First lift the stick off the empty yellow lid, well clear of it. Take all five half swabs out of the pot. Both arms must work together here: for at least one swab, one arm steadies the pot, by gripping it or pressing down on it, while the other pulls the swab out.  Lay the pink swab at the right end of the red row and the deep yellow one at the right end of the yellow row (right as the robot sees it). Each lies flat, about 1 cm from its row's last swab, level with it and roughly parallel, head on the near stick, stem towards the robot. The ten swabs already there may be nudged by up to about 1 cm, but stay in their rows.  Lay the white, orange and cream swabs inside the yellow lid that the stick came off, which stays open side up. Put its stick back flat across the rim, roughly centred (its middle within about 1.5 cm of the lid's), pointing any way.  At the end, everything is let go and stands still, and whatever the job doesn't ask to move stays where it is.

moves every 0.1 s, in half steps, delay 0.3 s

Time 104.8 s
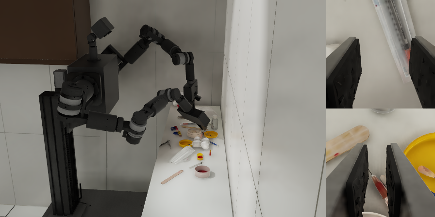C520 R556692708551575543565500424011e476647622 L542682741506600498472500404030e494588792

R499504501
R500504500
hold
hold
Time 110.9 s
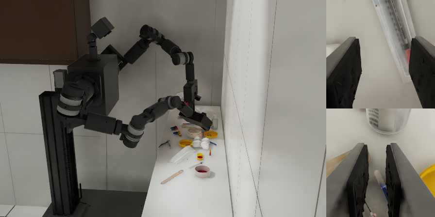C520 R561695712553566553570500429010e474651622 L542682741506600498472500404030e494588792

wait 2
R499502501
R500504503
R501502504
R498502504
R500504503e506486492
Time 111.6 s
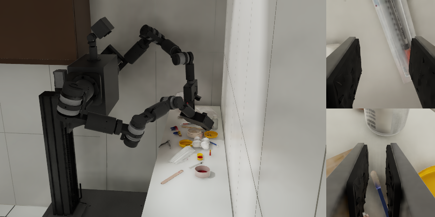C520 R561695712553566553571500429010e475651621 L542682741506600498472500404030e494588792

R500504500e507484490
R499504499
R500504500
R500504500
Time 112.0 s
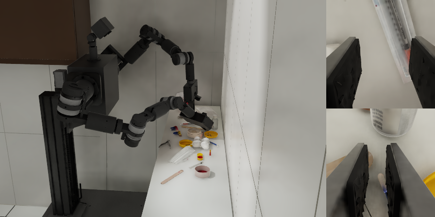C520 R561695713553566553571501429010e475649622 L542682741506600498472500404030e494588792

R500504500
R500504500
R500504500
R500506500
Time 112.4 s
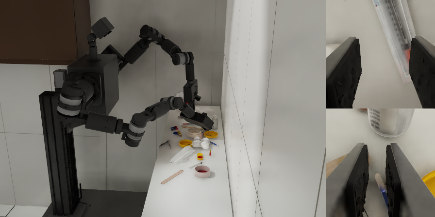C520 R561695713553566553571501429010e475649621 L542682741506600498472500404030e494588792

R500500500
R500500500
hold
hold
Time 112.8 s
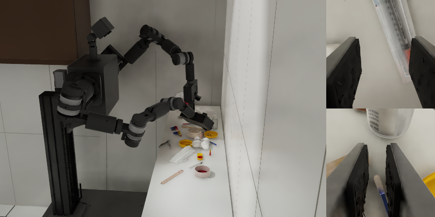C520 R561696713553565554571501429010e475649621 L542682741506600498472500404030e494588792

R499502499
R497502497
R497502497
R499500496
R499500496
hold
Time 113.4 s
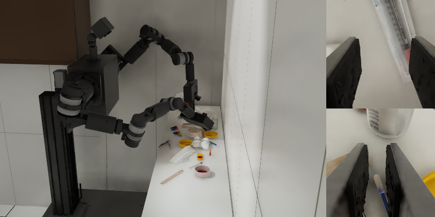C520 R561696713553565554571500429010e475649621 L542682741506600498472500404030e494588792

hold
hold
R500502500
hold
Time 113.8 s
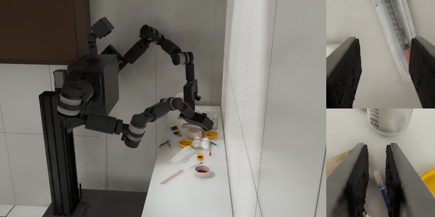C520 R561696713553565554571500429010e475650620 L542682741506600498472500404030e494588792

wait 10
R500502500500500500495
R500500500500500500495
R499500499500500500496
hold
hold
R500502500500500500507
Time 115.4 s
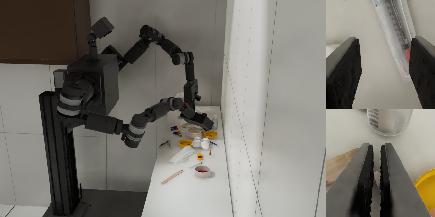C520 R561696713553565554571500429003e475650620 L542682741506600498472500404030e494588792

hold
hold
hold
hold
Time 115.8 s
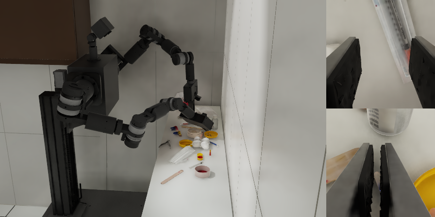C520 R561696713553565554571500429004e475650620 L542682741506600498472500404030e494588792

R500498500
R500496500
R500496500
R499494501
R499494501
hold
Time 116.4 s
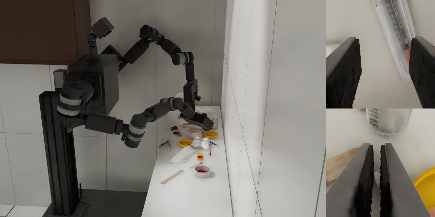C520 R561696713553565554571501429004e475650620 L542682741506600498472500404030e494588792

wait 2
R500492500
R500484500
R502478496
R504476493
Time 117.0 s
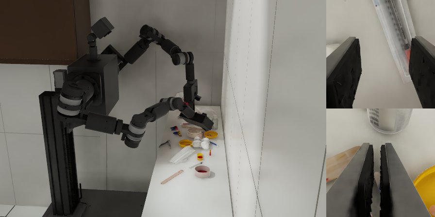C520 R561695712553566554571501429004e475649620 L542682741506600498472500404030e494588792

R509484486500502500500
R513492479
R515494478500504500500
R509496486
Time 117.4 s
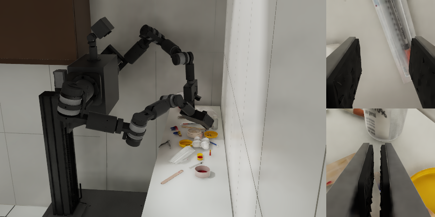C520 R561692711553566553570500429004e476647619 L542682741506600498472500404030e494588792

R510500485
R515500478500502500500
R515500475500504500500
R511500479
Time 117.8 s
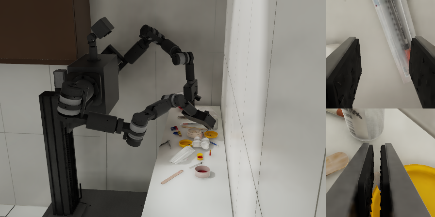C520 R564691707554566552569500428003e477647617 L542682741506600498472500404030e494588792

R512504481500504500500
R513510479
R511510482
R506512492
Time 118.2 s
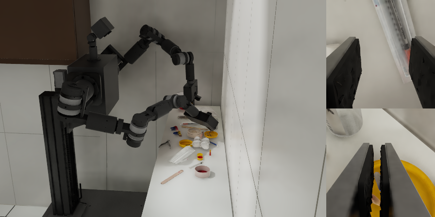C520 R566691703555566551568500426003e477647616 L542682741506600498472500404030e494588792

R501516499
R499512501
R500506500
R501504501
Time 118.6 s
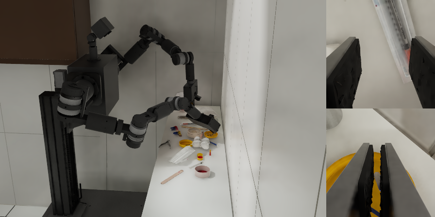C520 R569693699556566550566501425003e476648615 L542682741506600498472500404030e494588792

hold
R500498500501502499514
R500498500500502497507
Re504490496
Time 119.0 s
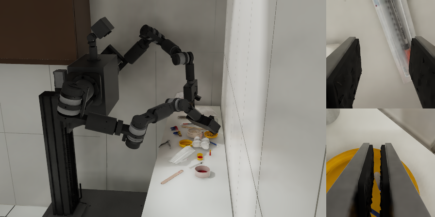C520 R569694699556566550566501425003e476649615 L542682741506600498472500404030e494588792

Re504490496
hold
hold
hold
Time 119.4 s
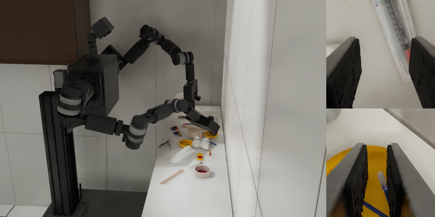C520 R568695700556566550566500425011e476648614 L542682741506600498472500404030e494588792

R500490500
R500480500
R498468504
R494460508501498501500
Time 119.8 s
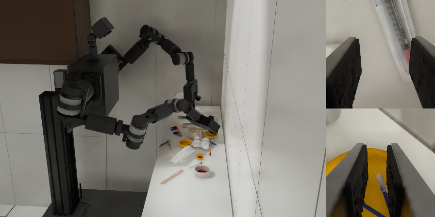C520 R569694700557565550566500425011e476648614 L542682741506600498472500404030e494588792

R472458488501498501529
R452460463500500500529
R470478473499500499508
R493496493
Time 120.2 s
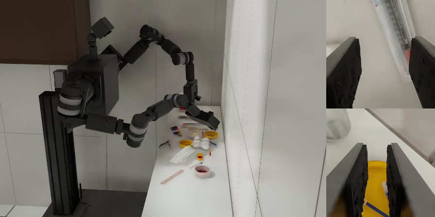C520 R567688700556566551567501425022e477647614 L542682741506600498472500404030e494588792

hold
hold
R489496494 L499502496
R479492489 L499504493
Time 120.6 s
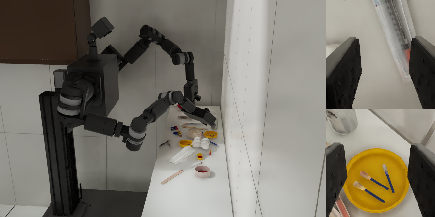C520 R562683696556565550566500425040e476648606 L542682741506600498472500404030e494588792

R479492487 L499504490
R478492488 L499504490500500503500
R478492485e492520488 L499504490
R478492485e489524491 L499506490
R482494489 L497504491
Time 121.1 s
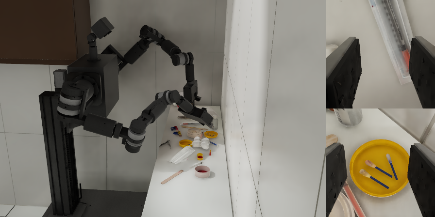C520 R558682694556566550567500425040e475649603 L542683739506600498472500404030e494588790

R482494489 L497504491
R479492489 L499504490e507518496
R478492488 L499504490501500501500e509520495
R476492489e490518493 L499504490
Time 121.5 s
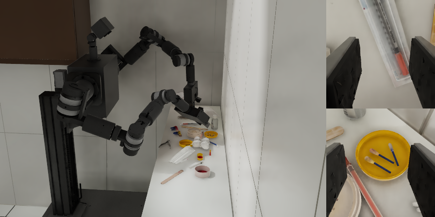C520 R554680691556566550567500425040e474652600 L541684737506600498472499404030e495590789

R478492488e490520495 L499504490
R478492488 L499504490501500501500
R481494491 L499504493
R480496494499500501513 L497504494
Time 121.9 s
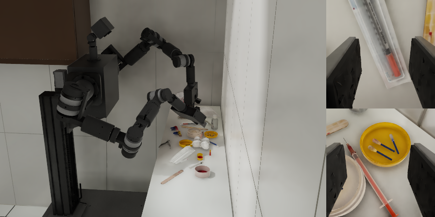C520 R549678688556566550566500425040e472655598 L541685735504600498472499404030e496593787

R476494495499498501513 L497504491
R475492493e493514498 L499504490500500503500
R473494492e493518501 L499504490
R472494493 L499506490
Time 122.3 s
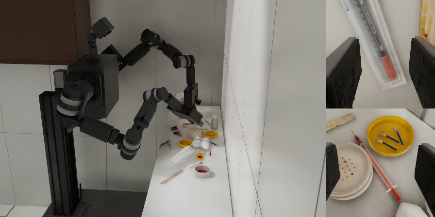C520 R544676687556566550567500426051e471656596 L541685733504600499472500404030e496594785

R475494493499500501500 L499504490
R482496495 L497504491
R480496496499498501516 L499504493
R475496496500498503516 L497504491501500501500
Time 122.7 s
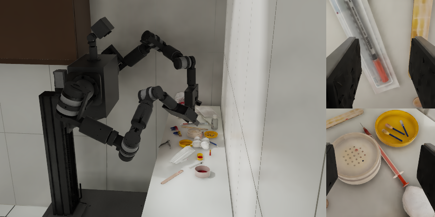C520 R539675685555567550567500426053e470658595 L541686731503600499472500404030e496596783

R473494498e495514510 L499504490e505520490
R473494498499500501500e495516513 L499504490e504518493
R473496500497498503500 L500504492500500503500
R476496498 L499504493
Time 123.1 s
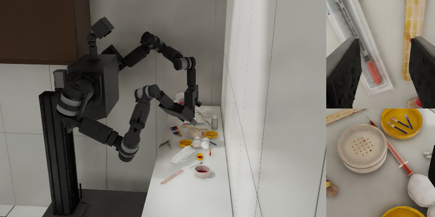C520 R534674684554567550568500426069e469659594 L540687729502600499472500404030e496598781

R479496498 L497504491
R486498499 L499502496
R489498500499500501517e497512514 L499502496
R486498499499498501517e497514517 L500502494
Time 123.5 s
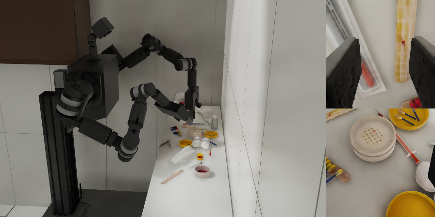C520 R529672684553569550568500427069e469661595 L540688727501600499472500404030e497601779

R483498502 L499504496
R486498499 L499504496
R487498498 L500502494
R487498498 L499502496
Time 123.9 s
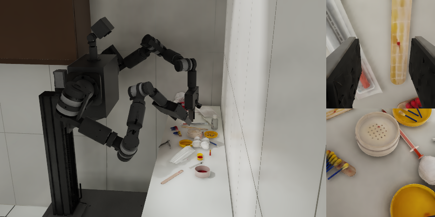C520 R526672683552569550569500427086e468662597 L540688726501600499472500404030e496601778

R489498500499500501500e498508513 L499502496
R490498501e499510517
R490498501 L500500497501500501500
R492500500 L500500497
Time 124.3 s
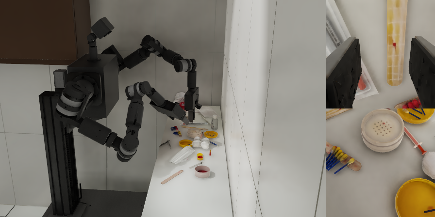C520 R523671683552570550569500428086e468663597 L540689725501600499472500404030e496602777

R493500501 L499502499
R493498501 L499502499
R494498500
R494500500 L500502497
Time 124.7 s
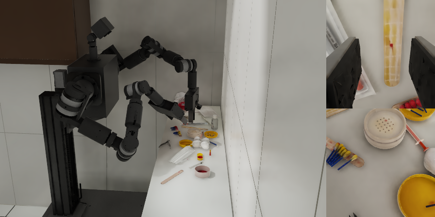C520 R521671683552570549569500428086e467664599 L540689725501600500472500404030e496603776

R494500500499498501500e498508513
R494500500e498508515
R494500503 L499500499
R496500501 L499500496
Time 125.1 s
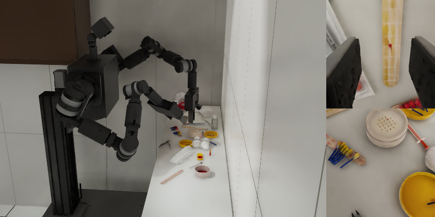C520 R520670682551570549569500428086e467664599 L540689724501600500472500404030e496603775

R494498500
R494500500
R494500500 L499502499
R494500500
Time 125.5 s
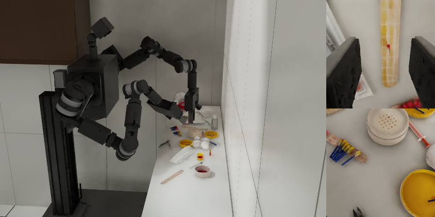C520 R519670682551571549569500428086e467665600 L540689724501600500472500404030e496604775

R496500501 L500502497
Le503512497
hold
hold
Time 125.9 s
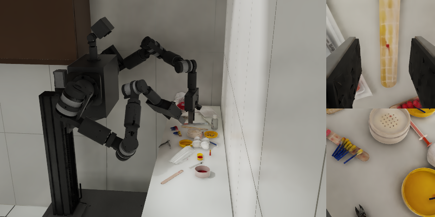C520 R518670682551571549570500428086e467665600 L540689724501600500472500404030e496604775

hold
hold
hold
L501516499e502514496
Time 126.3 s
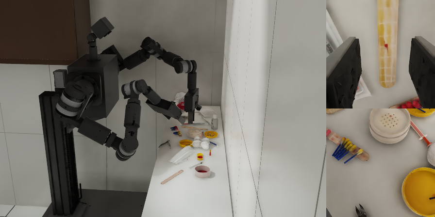C520 R518670682551570549570500428086e467666600 L540689723500600500472500404030e496605775

L503546497e504530493
L500552497500498503500e503532492
L499528499e500516494
L500508500
hold
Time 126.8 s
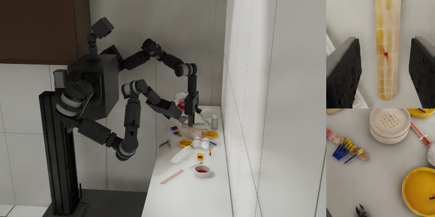C520 R518670682551570549569500428086e467666600 L540695723500600500473500404030e497608775

hold
hold
L500502500
L500504500
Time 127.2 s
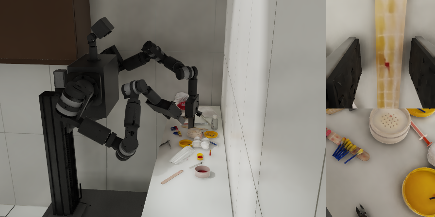C520 R518670682551570549569500428086e467666600 L540698723499600500474500404030e497610773

hold
L500502500
L500504500
L500504500
L500504500
L500500500
L500500500
L499500501
L499498501
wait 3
L500500500500500500480
L500500500500500500480
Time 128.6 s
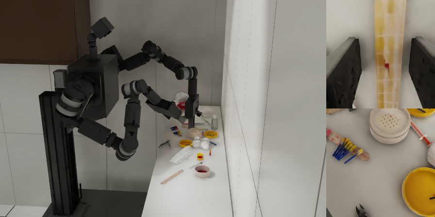C520 R518670682551570549569500428086e467666600 L540698723499600500473500404030e497610774

L500500500500500500493
L500500500500500500495
L500500500500500500495
L500500500500500500495
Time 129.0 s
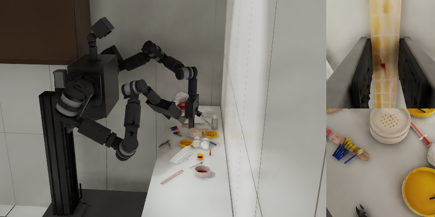C520 R518670682551570549569500428086e467666600 L540698723499600500473500404015e497610774

L500500500500500500505
hold
L500492500
L500484500
L500472500
L501462499
L501450499
L500442500
L500466500
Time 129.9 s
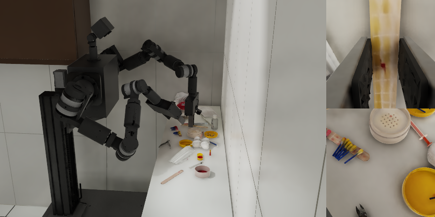C520 R518670682551570549569500428086e467666600 L540694723499600500473500404015e497608774

L500492500
hold
hold
L501502499500504497500e500500500
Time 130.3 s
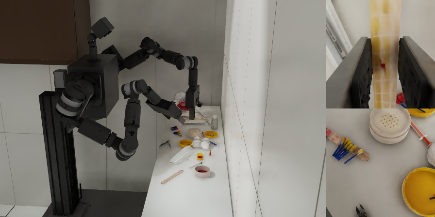C520 R518670682551570549569500428086e467666600 L541685723500600500474500404015e496604773

L510506496500512494500e500502500
L521510494502524490500e500508494
L529514490503536486500e500510494
L535514484505546482500e500512494
L539514480506554478500e502514496
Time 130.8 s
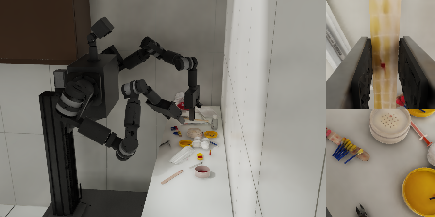C520 R518670682551570549569500428086e467666600 L541686723502600500467501406015e496605773

L542512475508560476500e503516494
L541510468511562476500e500518492
L542506463512564475500e499518490
L538502459512564475500e502518493
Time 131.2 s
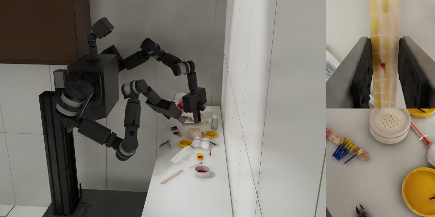C520 R518670682551570549569500428086e467666600 L549689719517599501435512425015e496607772

L533498456514560476500e500516494
L528494457514556476500e500514494
L521494458512550478500e501512499
L515494464511542482500e501510499
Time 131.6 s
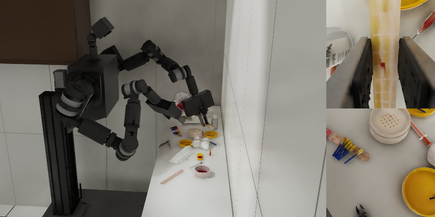C520 R518670682551570549569500428086e467666600 L558689711534594498412531465015e496611770

L510494472508532488500e500508497
L506494483504518493500e500504500
L503498492502506496500e499502499
hold
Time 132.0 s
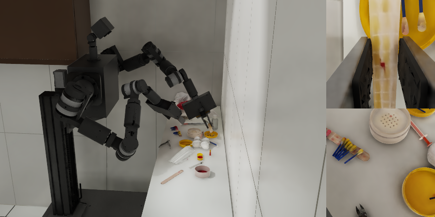C520 R518670682551570549569500428086e467666600 L563688703546589492411546500015e496614769

hold
hold
hold
L501510499500500500507
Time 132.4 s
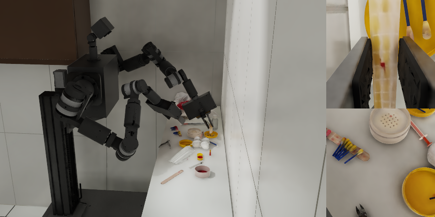C520 R518670682551570549569500428086e467666600 L564688702547587490412548505015e496614769

L501522499
L499520499
L499516499e497490497
L500520500e497492497
L500512500500502500514
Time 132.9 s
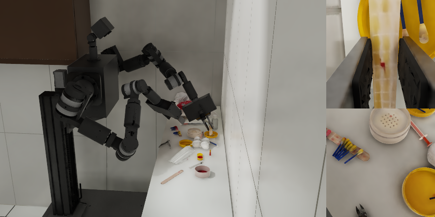C520 R518670682551570549569500428086e467666600 L563691702547588490412548505015e496616769

L500502500500502500509
L497494500
L494490500
L489468497500500500515
